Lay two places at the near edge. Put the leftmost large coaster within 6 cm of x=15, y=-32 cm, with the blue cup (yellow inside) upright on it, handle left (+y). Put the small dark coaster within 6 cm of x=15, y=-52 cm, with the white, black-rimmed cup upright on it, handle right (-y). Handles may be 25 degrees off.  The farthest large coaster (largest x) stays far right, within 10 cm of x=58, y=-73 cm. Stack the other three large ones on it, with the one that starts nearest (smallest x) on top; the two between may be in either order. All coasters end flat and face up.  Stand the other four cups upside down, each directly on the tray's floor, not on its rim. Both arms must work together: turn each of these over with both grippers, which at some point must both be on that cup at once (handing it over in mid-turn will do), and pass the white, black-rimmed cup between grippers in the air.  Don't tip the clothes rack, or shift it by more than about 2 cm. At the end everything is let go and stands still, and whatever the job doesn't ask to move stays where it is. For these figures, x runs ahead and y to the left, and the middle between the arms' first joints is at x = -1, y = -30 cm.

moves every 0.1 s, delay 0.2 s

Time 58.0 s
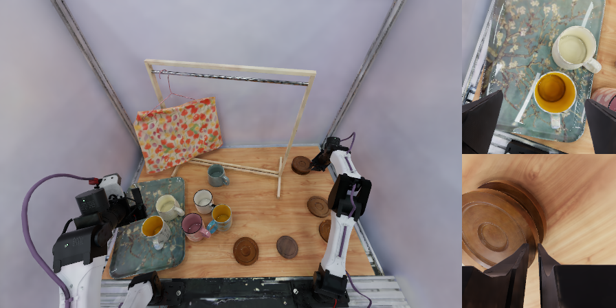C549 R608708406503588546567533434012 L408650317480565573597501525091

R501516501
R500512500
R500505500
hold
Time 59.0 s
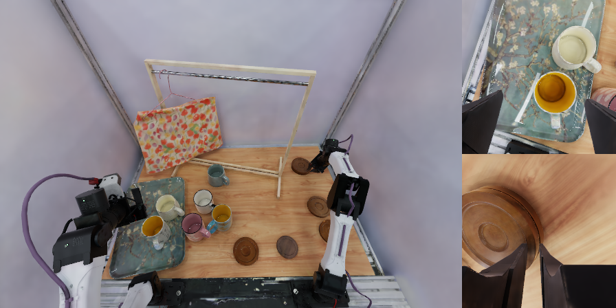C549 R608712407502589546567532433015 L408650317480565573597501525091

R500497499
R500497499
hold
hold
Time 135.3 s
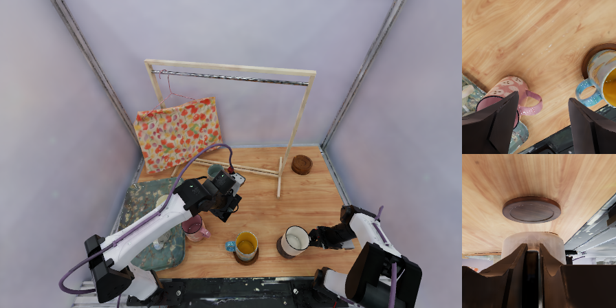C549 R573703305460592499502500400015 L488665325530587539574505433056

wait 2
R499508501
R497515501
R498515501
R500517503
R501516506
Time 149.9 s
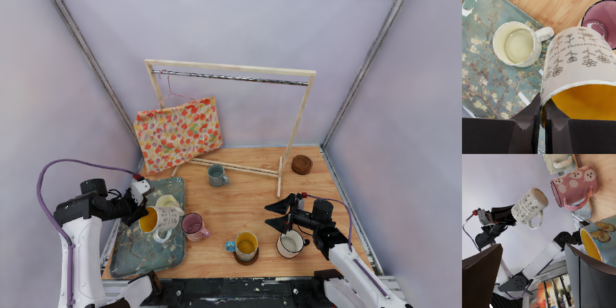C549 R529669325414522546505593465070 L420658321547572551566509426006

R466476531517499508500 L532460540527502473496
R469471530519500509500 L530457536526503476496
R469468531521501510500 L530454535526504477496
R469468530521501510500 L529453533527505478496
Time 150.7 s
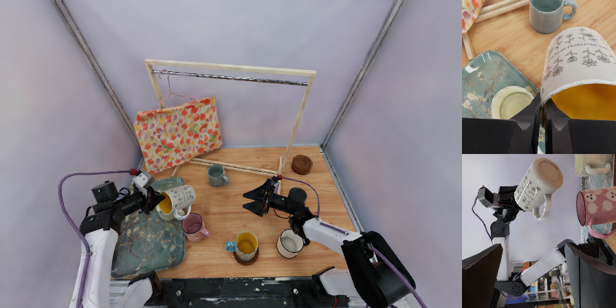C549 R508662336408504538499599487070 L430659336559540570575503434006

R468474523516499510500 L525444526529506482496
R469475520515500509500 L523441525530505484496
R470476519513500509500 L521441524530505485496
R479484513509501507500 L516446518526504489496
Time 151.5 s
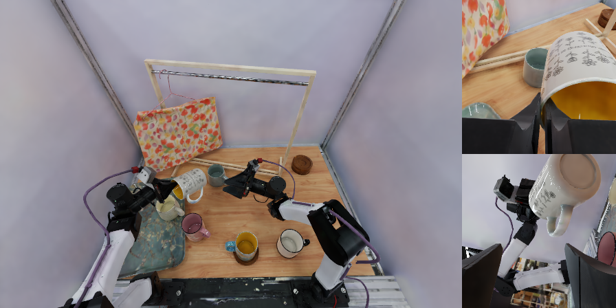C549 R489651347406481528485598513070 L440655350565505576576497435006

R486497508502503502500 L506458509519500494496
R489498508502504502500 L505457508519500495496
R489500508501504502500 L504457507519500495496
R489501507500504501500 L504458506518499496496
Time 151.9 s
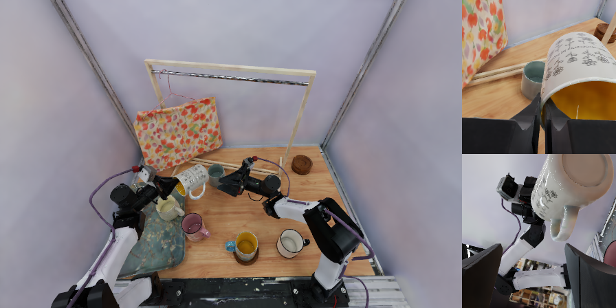C549 R484648348406478527482597516070 L442654353566497575575497434006

R489501506500503501500 L503460506517499496496
R491500506500503501500 L503461505517499496496
R493503507500503501500 L501462504516499497496
R495505506499504500500 L500463503515499497496
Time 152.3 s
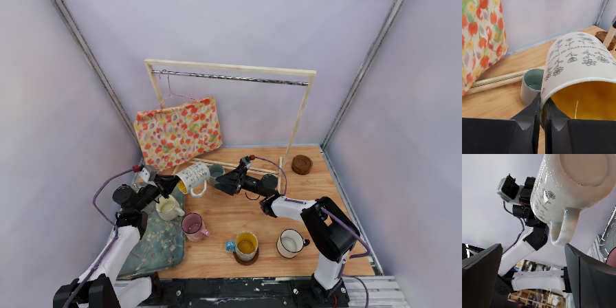C549 R482647348406477526481597518070 L444653355566493575575497434006

R497506506498504500500 L500463502515499498496
R497504505499504501500 L500463501514499498496
R497504505498503501500 L500464501514499498496
R498504505498503500500 L500466501513499499496
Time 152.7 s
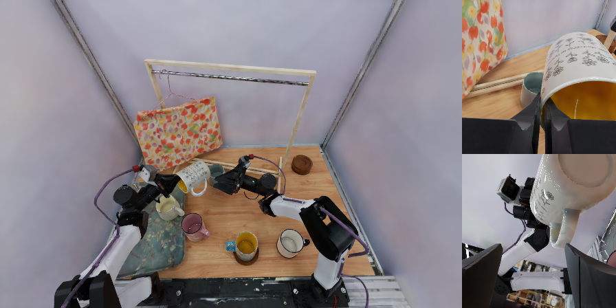C549 R481647348406476526481596519070 L444652355566491575575497434006

R498504504499503500500 L499469501513500500496
R499502503 L499473501511500500496
R499502502 L499476501510500501496
R500502500 L499480501508500501496
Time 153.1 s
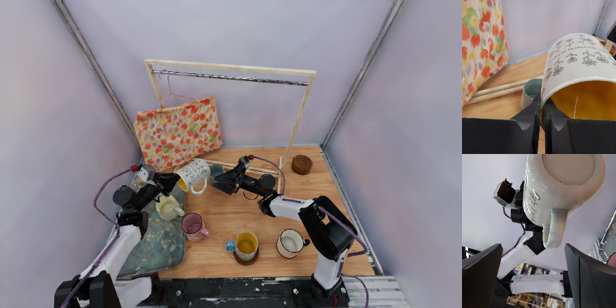C549 R480647349407476528481596518070 L444649356565486575575499434006

R500502500 L499486501505500501496
L499493500
R500502499
R500502499 L500503499
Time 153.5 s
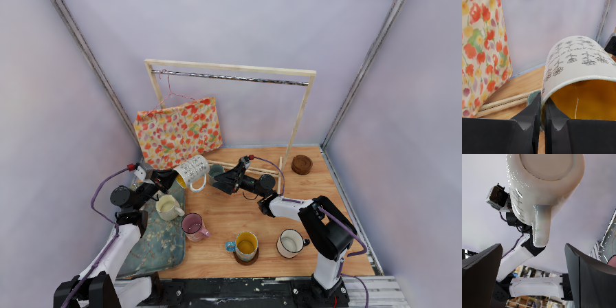C549 R480648350407476529481596518070 L444644356565481574575504434005

L501504499
L501503499
L500503499
L500503499
L500503499
L501503499
L501502499
hold
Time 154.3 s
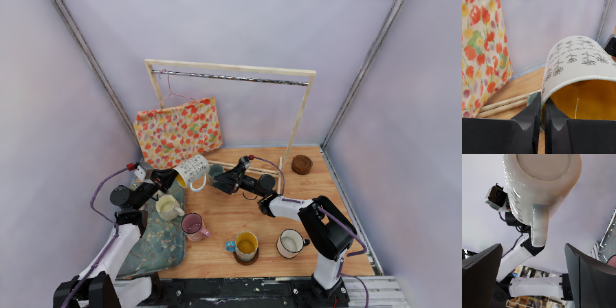C549 R480648350407476530481596518070 L444643356565481573575504434005

hold
hold
hold
hold
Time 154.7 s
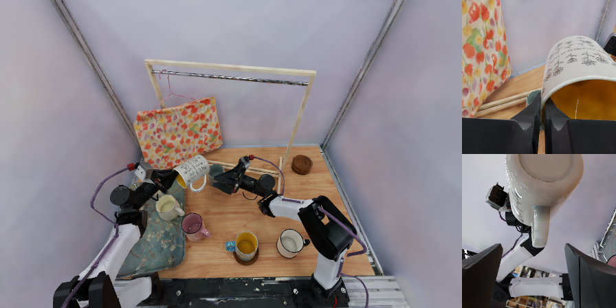C549 R480648350407476530481596518070 L444644356565482573575504434005

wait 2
R490501498497499503500
R480502496494499507500
R471500496493499509500
R470493499493501510500
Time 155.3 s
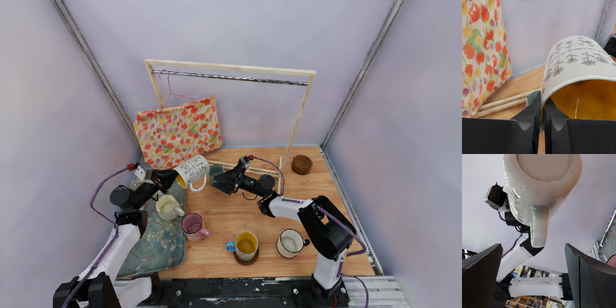C549 R480648350407476529481596518070 L444643356565482573575504434005

R475482504495503511500
R484473507498504511500
R488473508500504510500
R491476508500503508500
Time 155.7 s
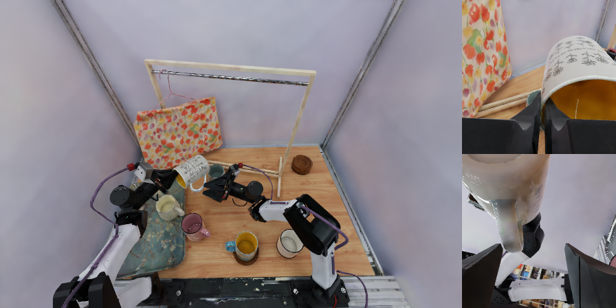C549 R469654346407476528478597509070 L444643356565482573575504434005

R491479508500503506500
R491480507500502505500
R491481506499502505500
R490483506499502504500
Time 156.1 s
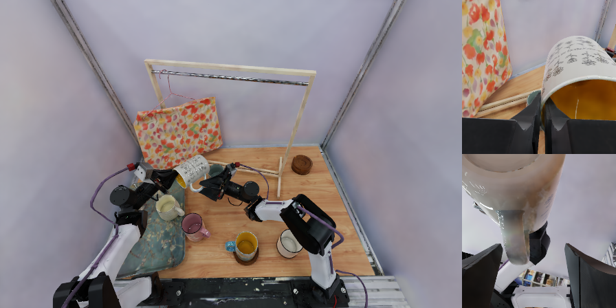C549 R466651346408473529474596510070 L444643356565482573575504434005

R490486506498502503500
R492488506498502503500
R495489507498502502500
R497490507498502502500
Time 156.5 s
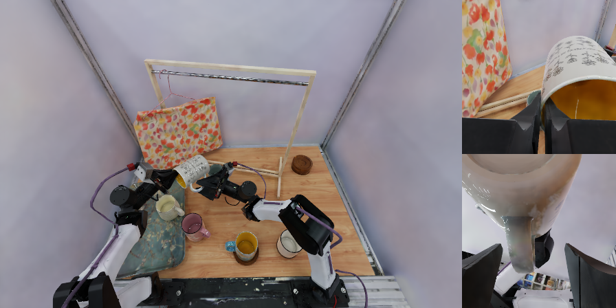C549 R463649346409471529473596511070 L444643356565482573575504434005

R498490507498502502500
R498489507499502503500
R498488507499502503500
R499490505
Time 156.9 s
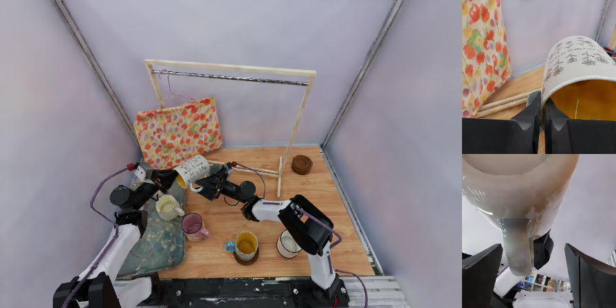C549 R463649346409471530473596510070 L444643356565482573575504434005

R499494503
hold
hold
hold
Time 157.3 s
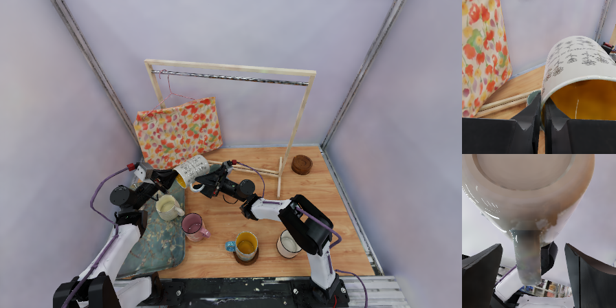C549 R462647348410469532471595511070 L444643356565482573575504434005

hold
hold
R501500499500499500460
R501499499501499500460
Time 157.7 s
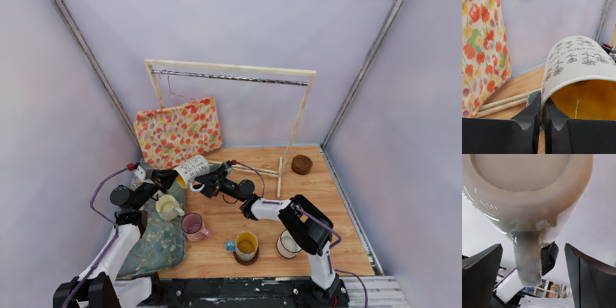C549 R462647348410470532471595509070 L444643356565482573575504434005

R500500499500499500460
R500500499501499500468
R500500499501499500473
R501500500500500500483
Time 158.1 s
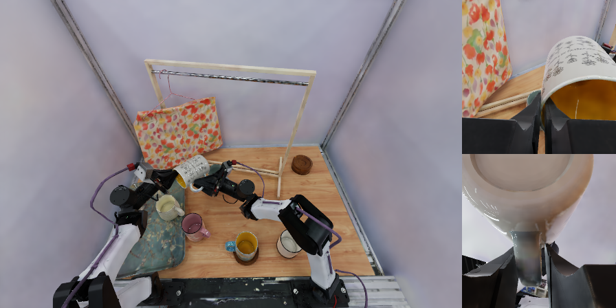C549 R462647348410470532471595509022 L444643356565481574575504434005

R501499500500500500483
R501499500500500500483
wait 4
L500501500501500501540
L500501500501500501540
L500503500500500500540
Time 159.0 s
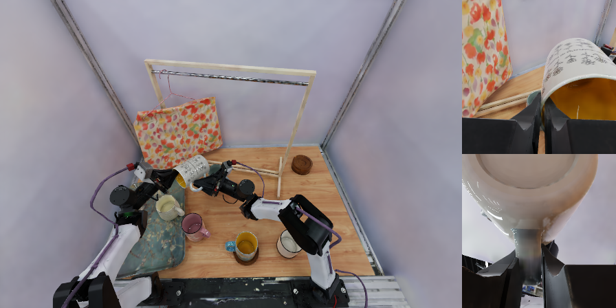C549 R462647348410470532471595510017 L444643356565481574575503435005

R503490498504500503490 L500510501496500499515
R504486497506500504490 L500513503494500499511
R504486497506500504490 L500514503493500499500
R503487496506500504490 L500513503493500499500
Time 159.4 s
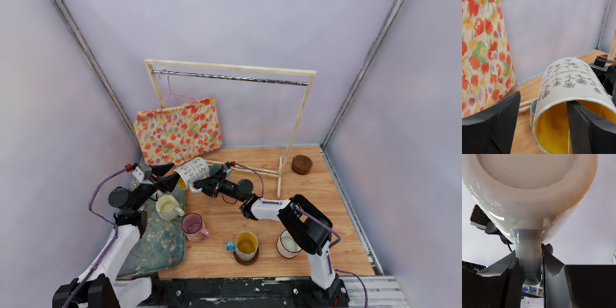C549 R461651348409475532475597504017 L444640355565478572575509435054

R503487496505500504490 L499513503494500499500
R502490497504501503490 L499511502495500499500
R502493499503501502490 L498507500496500499500
R501496500 L497502497
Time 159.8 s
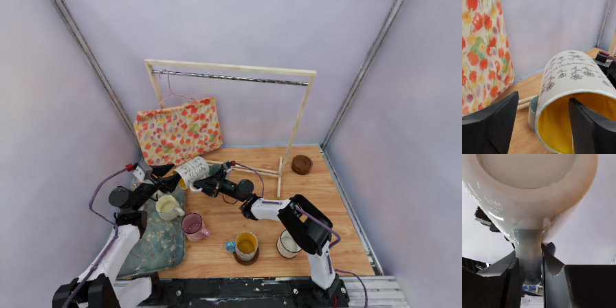C549 R462649348409472531473596507017 L444642356565479573575507435056

R501498501 L493495492
L488490488
R497501499502500499490 L482481479499500497500
R495501497504500498490 L480474473498500495500
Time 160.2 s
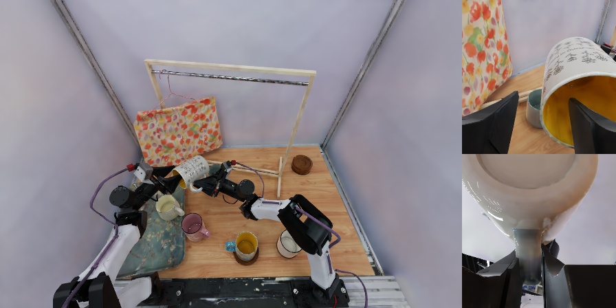C549 R462647347410470531471595509017 L443644355565482574576504435056

R489505493508499495490 L485471469495500491500
R483509489511498493490 L490471470492501487500
R474514482516496490490 L499471472489501483500
R466518477519494487490 L503470475487500480500
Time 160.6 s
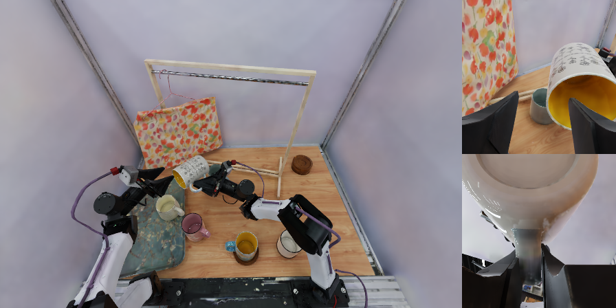C549 R462647347410470531472595512017 L436638350562480576578502437056

R461523476521493485490 L511467478486499478500
R460528476522494483490 L515462482486497476500
R459532474522493482490 L518460486486495475500
R460534474522493481490 L519462489485493475500
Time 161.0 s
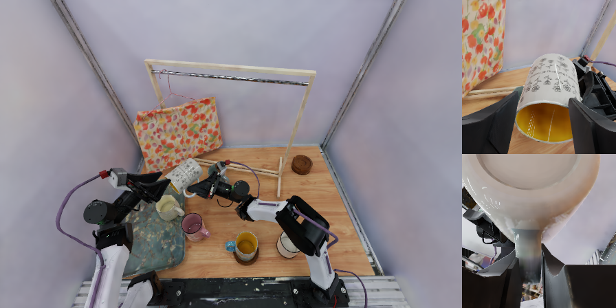C549 R455649341407472523479593531017 L438631341559479578576480438056

R461534477522494481490 L516464491484492474500
R463533480523495482490 L514465492484490474500
R463533480523495482490 L512465492484489475500
R463534479523495482490 L512464491485489475500
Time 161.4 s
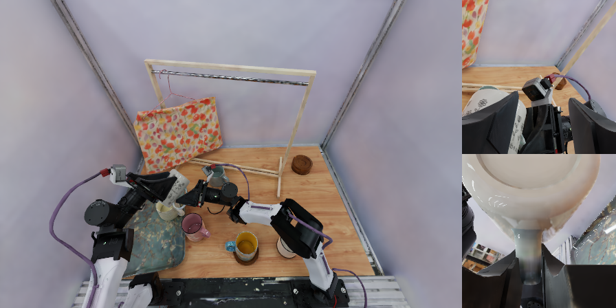C549 R444655332402481510489586550017 L448623336554478581569456442056

R464536478522494481490 L510462490485488475500
R464536477522494481490 L509461490486488475500
R465537477522494481490 L508461490486487474500
R466537477523495481490 L506460490487487474500
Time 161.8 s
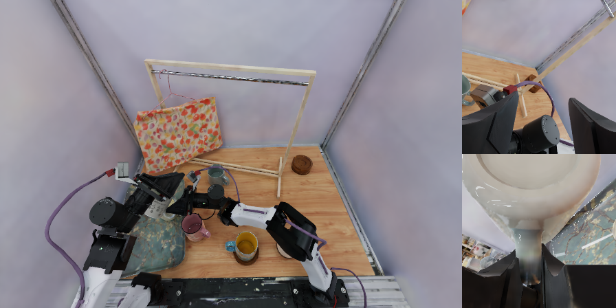C549 R434660325400492503496572569017 L457615332547482586559434454056

R467538478523495481490 L505459490487486474500
R467539479523496481490 L504460492487486474500
R468541479523496481490 L497470499490487480500
R469543480523496481490 L490480503494488486500
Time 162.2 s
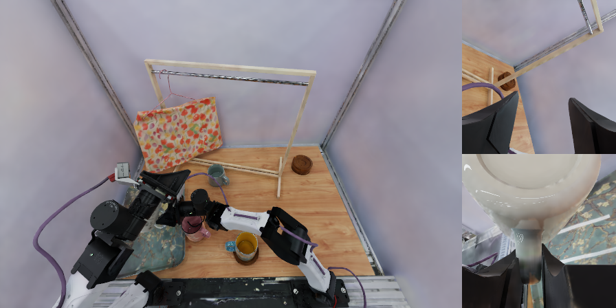C549 R424667317400505496500554584017 L465606326540484590545418465056

R470545480522496481490 L483485506498489491500
R471547480522496481490 L486483502501493493500
R481537485516497485490 L490481499502496494500
R483537486516497486490 L492480497503497494500
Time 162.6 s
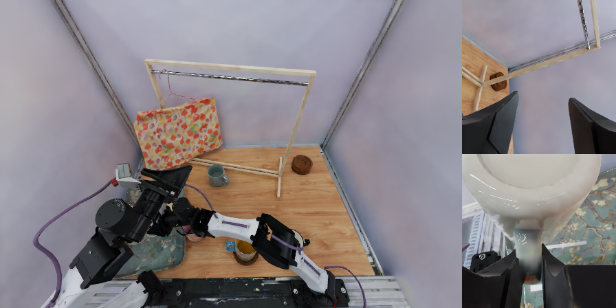C549 R414676310402520495502533594017 L466604327531489594539411477056

R482537485516497486490 L494481497503498495500
R484526490513498490490 L496487498503499497500
R485528488512497490490 L499493499
R489529486510497490490 L500496499
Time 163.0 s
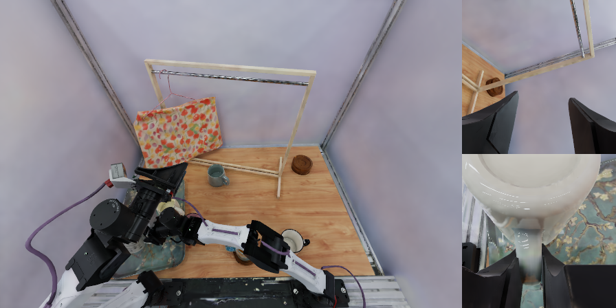C549 R407686306405531497502516599017 L463601327527487595536410477056

R489524490508498492490 L501496499
R491523491506498493490 L501497499
R494522491505498494490 L501497499
R494518492504498495490
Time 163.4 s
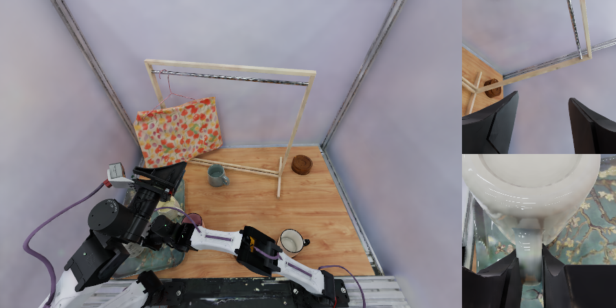C549 R404693303407537499501506600017 L463600327527486595536410477056

R495512493502498497490
R496509493
R497508493
R496508493
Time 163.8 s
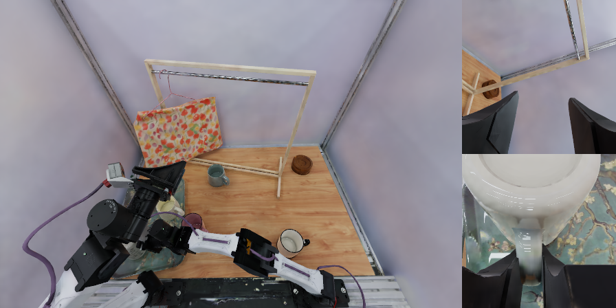C549 R403699302409541500500500600017 L463599327527485595535410476056

R496509493
R496511493
R496512493
R496508493
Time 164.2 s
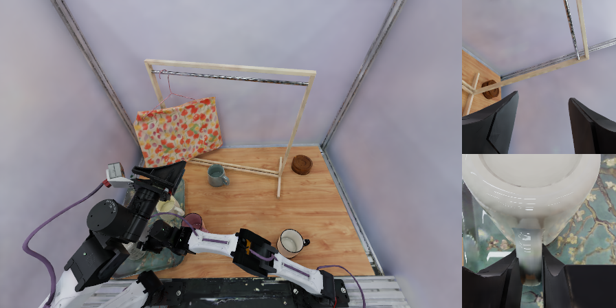C549 R403701302409542500500500600017 L463599327527485595535410476056

R496505493
R496504493
R497504493
R497505493
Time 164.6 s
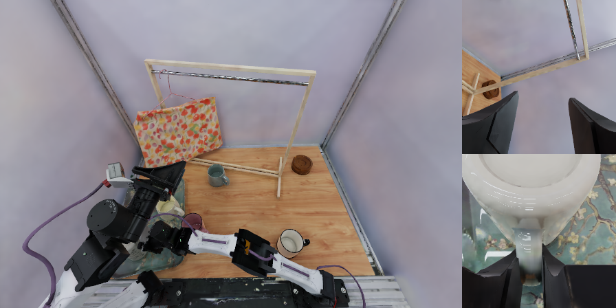C549 R403702302409542500500500600017 L463599327527485595535410476056

R498505493
R498503493
R498500495
R499498497
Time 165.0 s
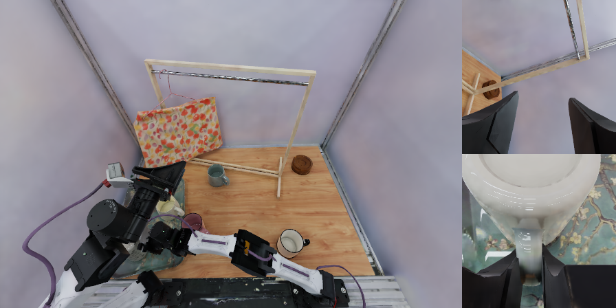C549 R402704301409542500500500600017 L463599327527485595536410475056

R499498499
R500498500
R500498501
R500498501
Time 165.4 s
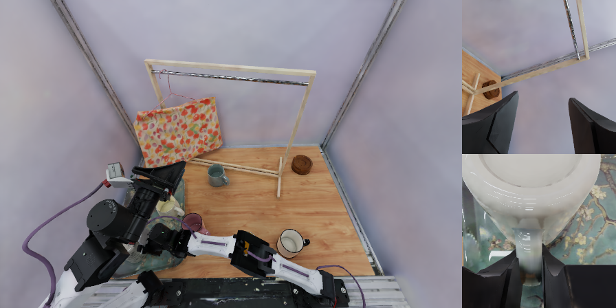C549 R402704300409542499499500600017 L463599327527485595536410475056

R500498500
R500498500
R500498501
R500498502
R500498502
R500499502
